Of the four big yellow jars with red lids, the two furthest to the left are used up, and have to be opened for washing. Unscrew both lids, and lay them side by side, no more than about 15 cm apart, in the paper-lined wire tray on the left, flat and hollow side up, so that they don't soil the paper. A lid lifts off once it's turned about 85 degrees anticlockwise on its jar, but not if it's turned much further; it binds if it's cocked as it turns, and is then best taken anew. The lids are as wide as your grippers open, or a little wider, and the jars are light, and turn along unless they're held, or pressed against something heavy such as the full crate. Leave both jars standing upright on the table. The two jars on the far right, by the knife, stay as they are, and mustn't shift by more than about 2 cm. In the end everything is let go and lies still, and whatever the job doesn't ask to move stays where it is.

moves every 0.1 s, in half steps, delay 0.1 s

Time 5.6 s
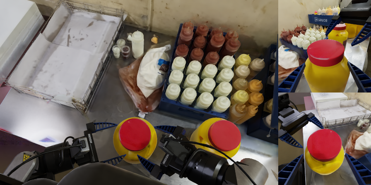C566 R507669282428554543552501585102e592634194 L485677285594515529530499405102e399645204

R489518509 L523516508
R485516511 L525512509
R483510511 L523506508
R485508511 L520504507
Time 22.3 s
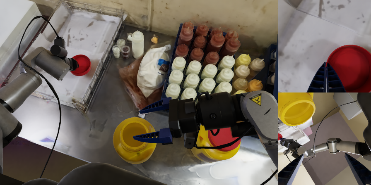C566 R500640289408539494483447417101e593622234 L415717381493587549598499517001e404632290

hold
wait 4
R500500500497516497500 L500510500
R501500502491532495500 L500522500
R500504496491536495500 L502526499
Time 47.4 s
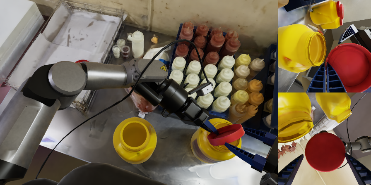C566 R570651283425538555434447447102e596623184 L562665286577535446523407471002e456608302

R507492501 L495492504
R513482501 L491482510
R516474502e512476502 L490476513
R513472501e513476499 L491476510
R510476498 L490478513
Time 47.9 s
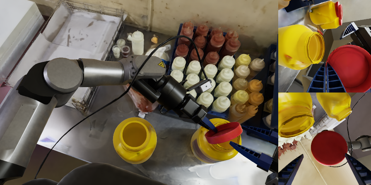C566 R572647284426539555433447448102e597621185 L560662288577535446523407471002e454606303

R510474498 L491476515
R506482498 L495484509
R500490500 L502494504
R496496500
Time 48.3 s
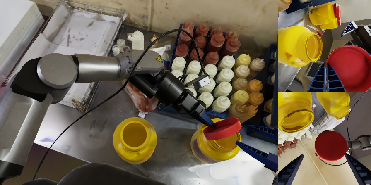C566 R574644283426539555433447448102e599618185 L558659290577535446523407471001e452604304

R496496500
R496496500
R496496500
R496496500
R498498501
hold
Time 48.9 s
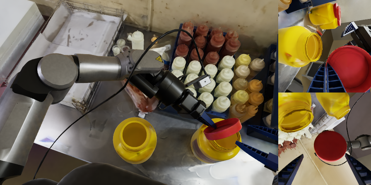C566 R574644283426539555433447448102e599618185 L559659290577535446523407471001e452604304

hold
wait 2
L491506515503496501499e491500504
L466518559505488507499e467502509
L426538615509478511499e436506513
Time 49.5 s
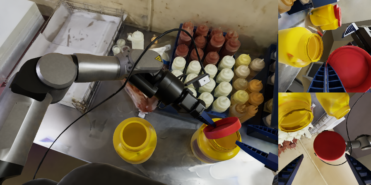C566 R574643283426539555434447448102e599618185 L557660293577537448525408471001e450603305

L383556663513466516499e407508515
L336572691516456524499e383508509
L289580703519452531499e367506498
L247582695521450535499e364500485
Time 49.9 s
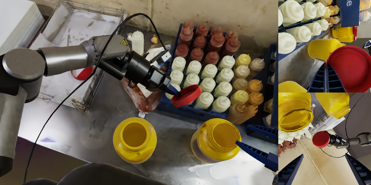C566 R574643283426539555434447448102e599618185 L530672327581553474546416470001e431604306

L215574675520448539499e363492472
L324542594510468524499e420494479
L325530574510470524499e429490475
L268530578514464533499e414482464
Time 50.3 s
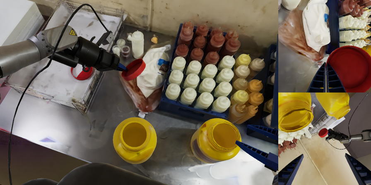C566 R574643283426539555434447448102e599618185 L484684356570572504571433479001e408603302

L223524583515460537499e406476454
L295510543510472529499e435482464
L377502520505482517499e462486477
L454500504502494506499e485494489
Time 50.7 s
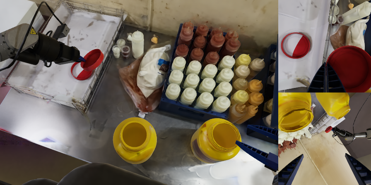C566 R574643283426539555434447448102e599618185 L439687369548584525587452492001e394600296

L493502499
L498502496
L499502498
hold
L478518505503500507499e499506498
L422558521512496523499e498524496
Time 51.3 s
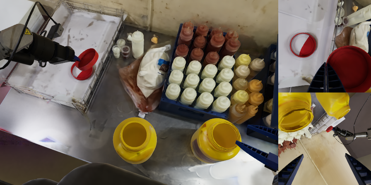C566 R574643283426539555434447448102e599618185 L435688370546585527588454493001e393600294

L355602531521494541499e496546491
L313622523526496552499e494560485
L310612505524502553499e492562480
L340588490517506547499e492554480
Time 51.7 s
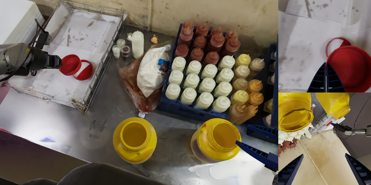C566 R574643283426539555434447448102e599618185 L405707376519589542598484490001e392608293

L397554486510504530499e494536485
L462522492505502511499e497514493
L493504499
hold
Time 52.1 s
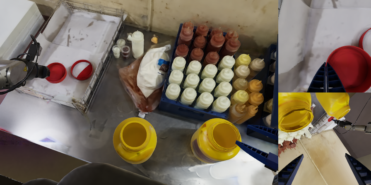C566 R574643283426539555434447448102e599618185 L387716375504588548599503487001e391614290

hold
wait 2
L500512500
L500522500
L499530498
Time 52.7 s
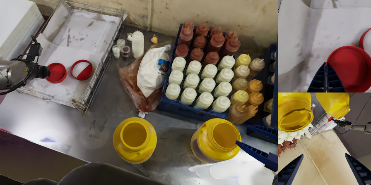C566 R574643283426539555434447448102e599618185 L387718375504587548599503486001e392616290

L497528499
L497526497
L497524497
L498522496
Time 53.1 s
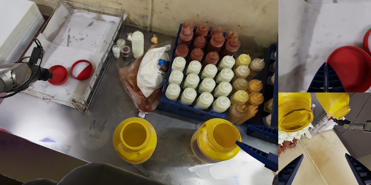C566 R574643283426539555434447448102e599618185 L387723375504587548599503486001e395622290

L499518498
L499514498
L497510499
L497506497498500501520
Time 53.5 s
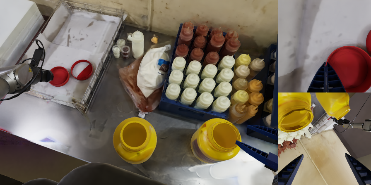C566 R574643283426539555434447448102e599618185 L388726375504587548599503486001e398625290

L497502497498498501520
L499500498500500500513
hold
hold
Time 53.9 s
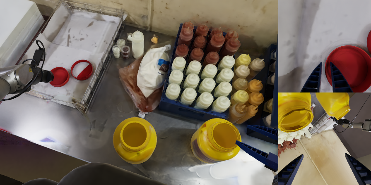C566 R574643283426539555434447448102e599618185 L388727375504588548599503486020e398626290

hold
hold
L497490499
L500478500
L501470502
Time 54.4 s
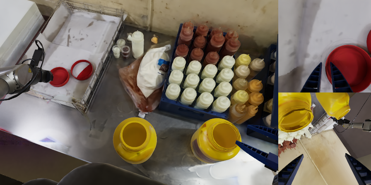C566 R574643283426539555434447448102e599618185 L387725374504588548599503487020e397624290

L503470503
L503470501
L503470503
L503470503
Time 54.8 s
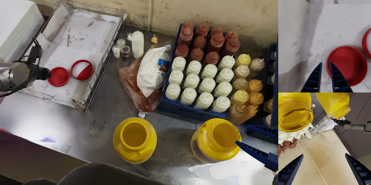C566 R574643283426539555434447448102e599618185 L387719374504588548599503487020e392617290

L503470503
L503470501500500500540
L503470501500500500540
L503470501500502500540
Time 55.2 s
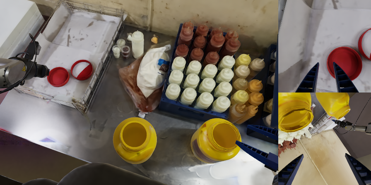C566 R574643283426539555434447448102e599618185 L387714374504588548599503487044e389611290

L503470501500502500540
L501470502500500500535
L503470501500500500519
L503482501500502500505
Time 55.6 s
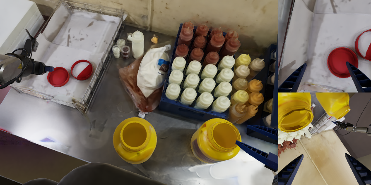C566 R574643283426539555434447448102e599618185 L387708374504588548599503487099e387607289

L503494501
hold
hold
hold
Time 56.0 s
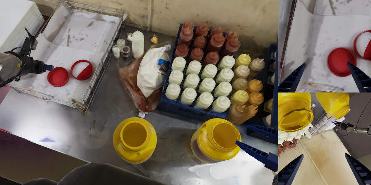C566 R574643283426539555434447448102e599618185 L387706374504588548599503486101e387605289

hold
hold
hold
hold
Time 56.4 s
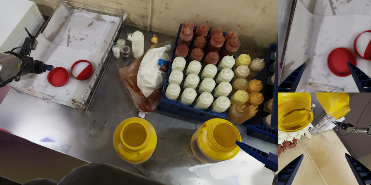C566 R574643283426539555434447448102e599618185 L387706374504588548599503486101e387605289

hold
hold
hold
hold
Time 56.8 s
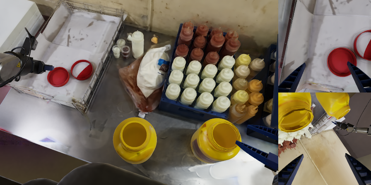C566 R574643283426539555434447448102e599618185 L387706374504588548599503486101e387605289

hold
hold
hold
hold
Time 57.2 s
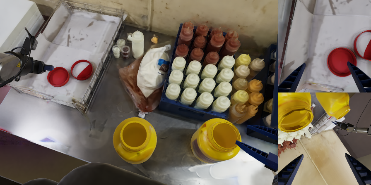C566 R574643283426539555434447448102e599618185 L387706374504588548599503486101e387605289

done
